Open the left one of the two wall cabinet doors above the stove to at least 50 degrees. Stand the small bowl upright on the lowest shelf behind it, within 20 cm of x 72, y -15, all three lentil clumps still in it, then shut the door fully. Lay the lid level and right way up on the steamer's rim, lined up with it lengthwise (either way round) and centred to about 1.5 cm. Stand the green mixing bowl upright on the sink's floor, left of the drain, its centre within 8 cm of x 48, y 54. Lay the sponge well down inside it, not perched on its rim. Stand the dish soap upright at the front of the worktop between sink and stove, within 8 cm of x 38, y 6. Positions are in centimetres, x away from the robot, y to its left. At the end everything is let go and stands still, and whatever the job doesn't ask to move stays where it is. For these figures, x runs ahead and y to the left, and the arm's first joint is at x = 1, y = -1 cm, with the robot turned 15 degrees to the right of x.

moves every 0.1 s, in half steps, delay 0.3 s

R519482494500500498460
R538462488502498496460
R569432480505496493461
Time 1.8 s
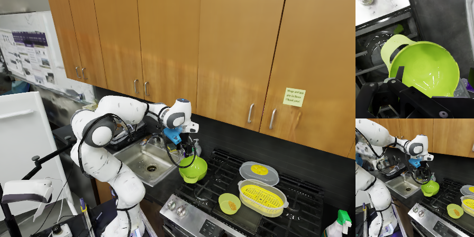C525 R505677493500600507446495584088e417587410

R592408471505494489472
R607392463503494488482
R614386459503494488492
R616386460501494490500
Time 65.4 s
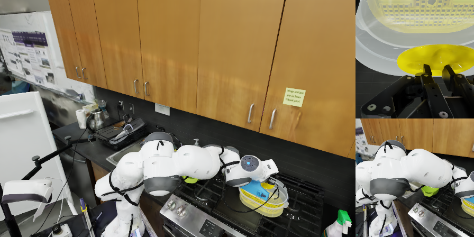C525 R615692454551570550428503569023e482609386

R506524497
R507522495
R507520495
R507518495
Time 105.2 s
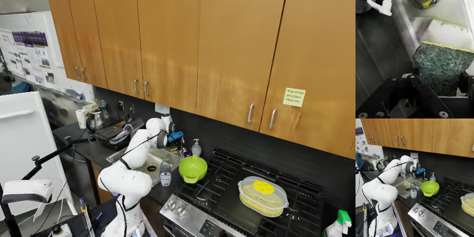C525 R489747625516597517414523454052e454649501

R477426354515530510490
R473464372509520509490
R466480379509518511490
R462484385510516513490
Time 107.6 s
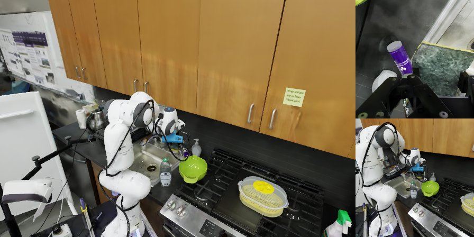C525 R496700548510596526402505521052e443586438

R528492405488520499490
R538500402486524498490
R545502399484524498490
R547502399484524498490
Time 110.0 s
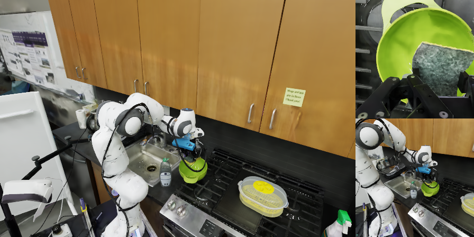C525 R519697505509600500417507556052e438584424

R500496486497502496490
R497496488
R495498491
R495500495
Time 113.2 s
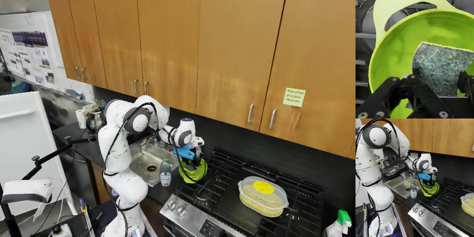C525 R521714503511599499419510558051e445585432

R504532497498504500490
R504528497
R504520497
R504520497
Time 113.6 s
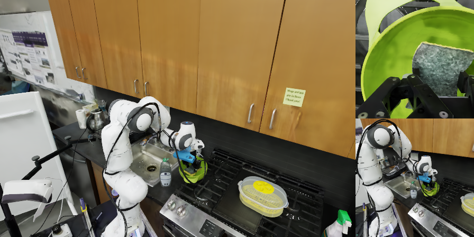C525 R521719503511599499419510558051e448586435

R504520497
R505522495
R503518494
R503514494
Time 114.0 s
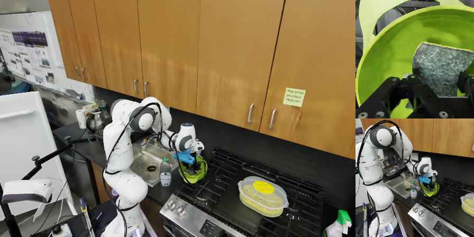C525 R521721504511599498420510559051e449586437

R503510494
R503506494
R503506494
R503504494
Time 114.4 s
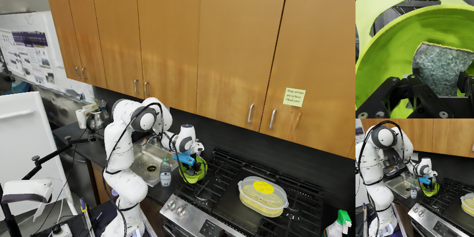C525 R522723504511599498420510559051e450586437

R502504496
R500504498
hold
hold
hold
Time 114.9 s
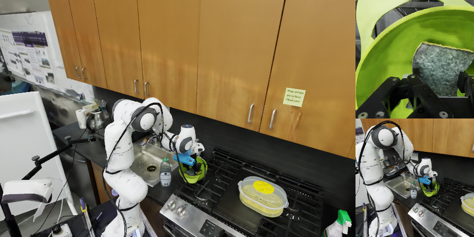C525 R522723503511599498420510560051e450586438

R500498502500500500530
R500498502500500500530
R500498502500498500530
R500498502500498500520
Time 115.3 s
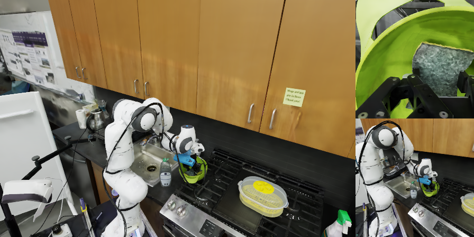C525 R522723503511599498420511560051e450586438

R498498502500500500511
hold
hold
hold
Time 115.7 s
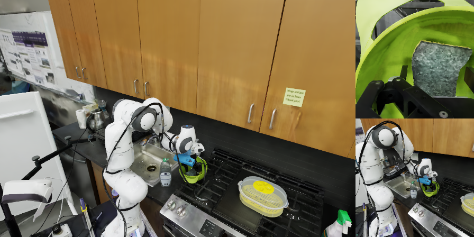C525 R522723503512599498420511560081e450586438

hold
R500474500
R498450502
R491414509498504500460
R480388514496508502460
R466382528494512501464
R453388541492516501474
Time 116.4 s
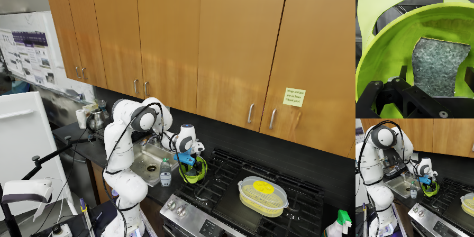C525 R523720504512599498421511560077e448586436

R443416554490518501485
R441444555490516501495
R455470541492512501500
R464486534492510501500
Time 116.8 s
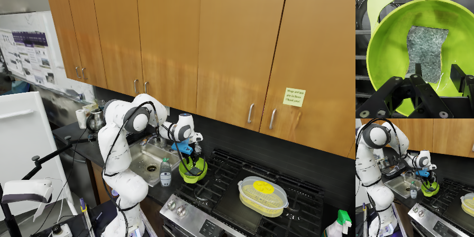C525 R518704510513599496425513565040e443585431

R473494527492510501500
R475498527492508501500
R477500527492506503500
R483500520492504503500
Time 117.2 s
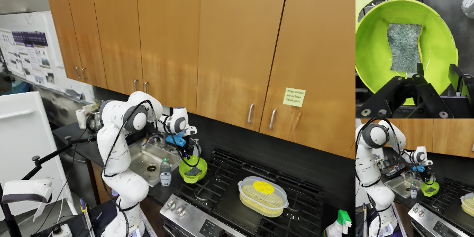C525 R511699517514599494429514569041e441584431

R486500516492504503500
R488500515492504503500
R486500514492504501500
R486500516492504501500
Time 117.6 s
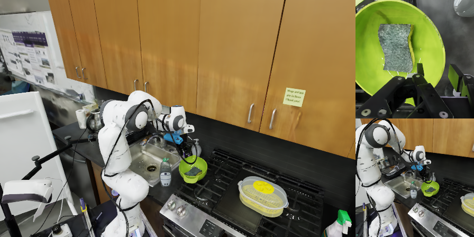C525 R509699520514599492431515570041e441585433

R484500516494504501500
R486500512494504503500
R491500507494502503500
R494500503494502503500
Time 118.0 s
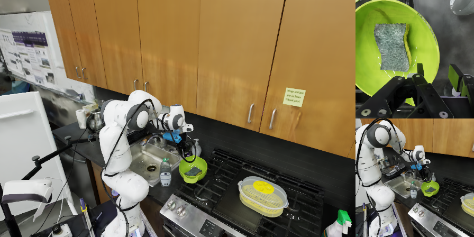C525 R507699522514599491432516572041e442585434

R494500501494500503500
R494500501494500503500
R494500501494500503500
R496500502
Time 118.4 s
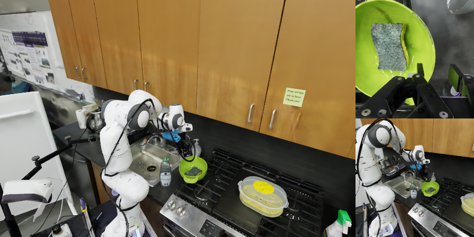C525 R507699523514599491433516572041e442585435

hold
hold
hold
hold
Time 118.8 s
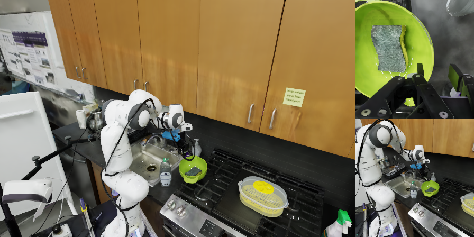C525 R506699523513598488432517572041e443585436

hold
hold
hold
hold
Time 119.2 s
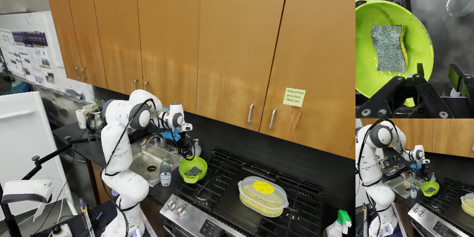C525 R506699523513598488432518572041e443585437

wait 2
R500512500502502498500
R504526500504506497500
R508544499505508495500
R510556501507506495500
R512552501505504495500
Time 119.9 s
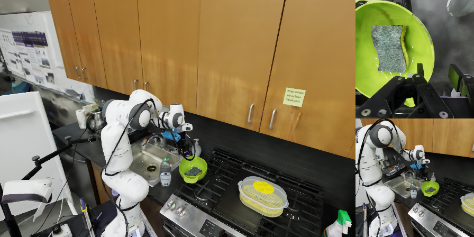C525 R506700523513598488433518572041e443585437

R512548501505502495500
R512540501505500495500
R510534501505500495500
R510530499505500495500
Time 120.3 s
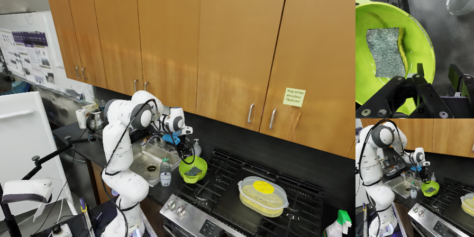C525 R507706523513599488436517575041e445586439

R508524501503500494500
R508522501503498494500
R508524501503498494500
R508526501504498497500
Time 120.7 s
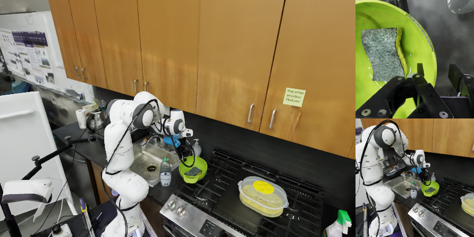C525 R507710523513598489437517576041e446586440

R508524501
R508518501
R508512501
R506510501502498496500
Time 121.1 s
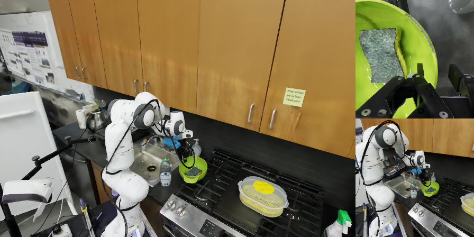C525 R508712523513598489437517575041e447587441

R506508501502498496500
R506508499
R504506498
R502502498
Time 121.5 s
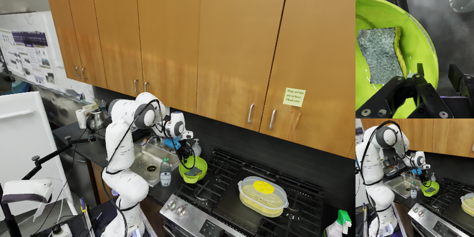C525 R508713523514598489436517575041e447587442

hold
hold
hold
hold
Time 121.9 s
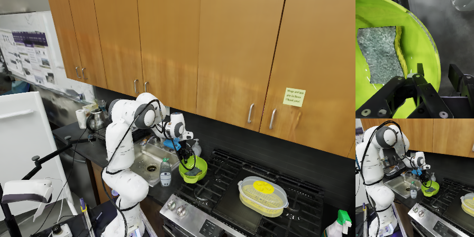C525 R509714523515598490436517575041e447587442

R498500502500500500460
R498500502500500500460
R498500502500500500464
R498498502500500500474
R500498500500500500485
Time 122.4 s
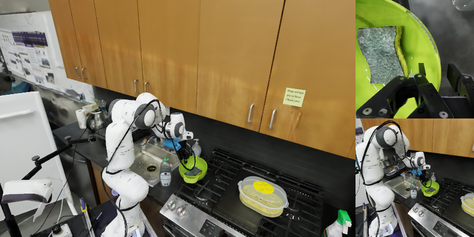C525 R509714523515598490437517575027e447587442

R500498500500500500495
hold
hold
hold
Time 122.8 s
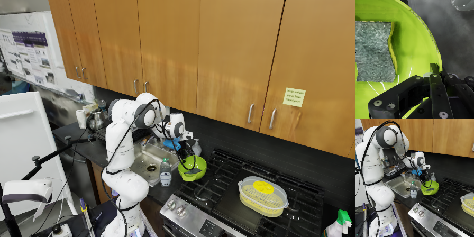C525 R509714523515598490437517575004e447587442

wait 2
R498474500
R498450500500498500497
R485416504500490500497
R469390504500484500497
R444376509500472502497
R422376513498462504497
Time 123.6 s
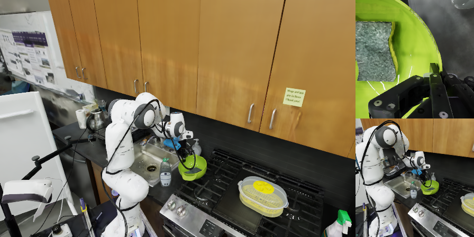C525 R509710524516598491436517575004e445586440

R405382517498452504497
R399388518498448504497
R395398519498444504497
R397404520498444504497
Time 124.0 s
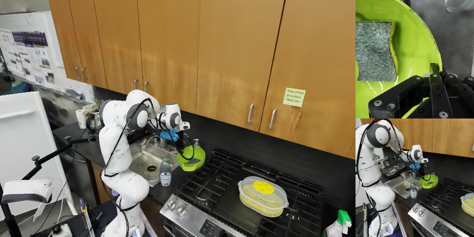C525 R501693527519598494425518564004e439585432

R398428524496446503497
R400452526496448503497
R419472522495458505497
R422496525495462505497
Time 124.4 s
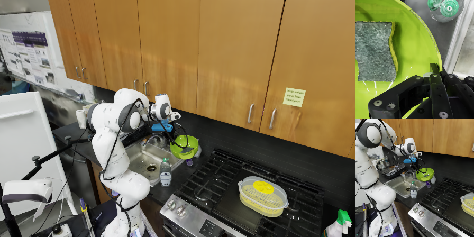C525 R486680532520598500411519542004e433584424

R422510527495462505497
R420518531495462505497
R415528536498462504497
R414534542498462504497
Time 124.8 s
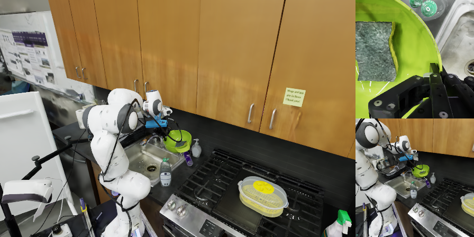C525 R475677536520598503404519523004e431584421

R416536546500462504497
R418542546500462504497
R418544544500460504497
R425544539500464504497
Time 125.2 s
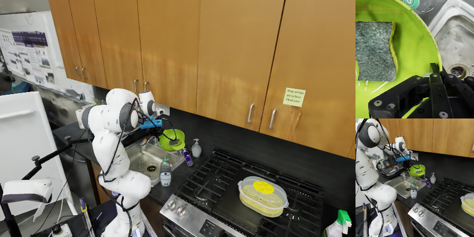C525 R462681540520598505402519505004e431584423

R430556532500468504497
R434566526500470504497
R445566520500474504497
R454576511500480502497
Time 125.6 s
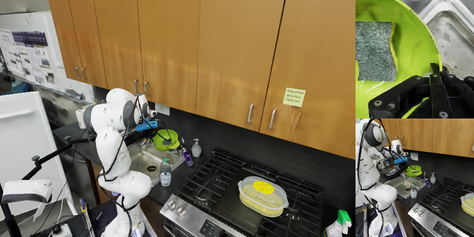C525 R451687546518598508402519488004e432584428

R463582506500482502497
R468584500500484500497
R468590498500486500497
R468592498502488500497
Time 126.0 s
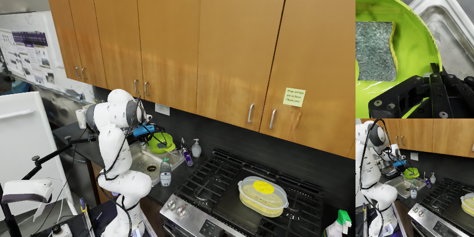C525 R443698547516598509404517479004e433585433

R466590498502488500497
R466592498502490500497
R464592498500490502497
R464590498500490502497
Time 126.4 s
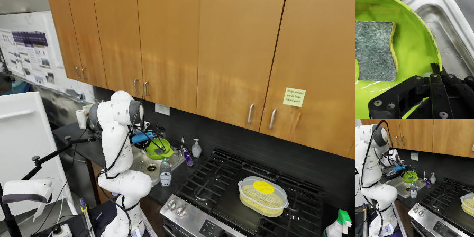C525 R439711546515598510406518472004e434585439

R462590501500492502497
R459592505502492502497
R459584507502492502497
R449578518
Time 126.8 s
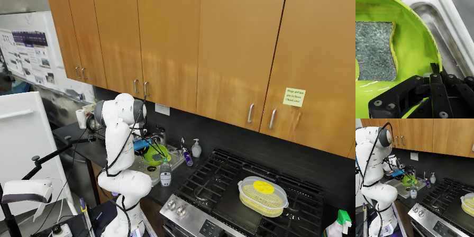C525 R434724545515598510407518467004e436588447

R442570531
R449552540
R445540558
R441532569
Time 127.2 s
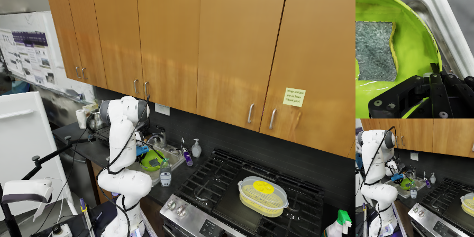C525 R427736544515598511409518463004e437591457

R441526573502504500497
R438528577
R440530577498508498497
R444530576496508498497
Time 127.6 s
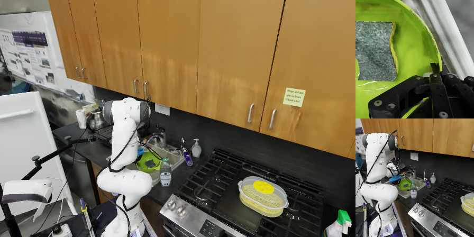C525 R418741551513598513408517464004e436596466

R448534578496508498497
R450540583496510498497
R454542581496510498497
R456546583496512498497
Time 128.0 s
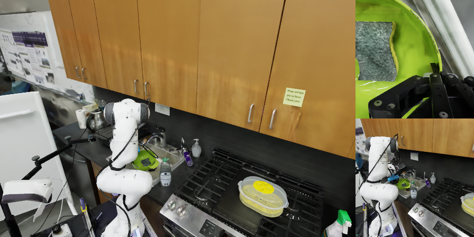C525 R409744561513598512408517466004e434602474

R455550585496512498497
R458550583496514498497
R457552585496514498497
R457554587496514498497
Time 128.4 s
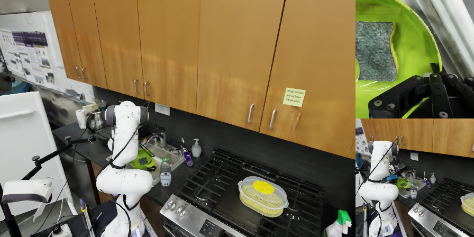C525 R402749571514598512406517470004e431610483

R458552583496514498497
R456556579496514500497
R459556572496514500497
R466550560496512500497
